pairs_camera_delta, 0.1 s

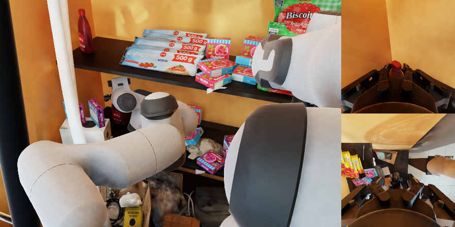R 308 88 763, 0 84 54, -35 51 -78, 85. L -244 -85 1448, -26 -13 96, 96 -15 24, 41. Camera 1264, 0 -84 -55

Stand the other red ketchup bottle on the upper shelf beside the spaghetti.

L: position x=-2 y=+1 z=+0 grip=-31
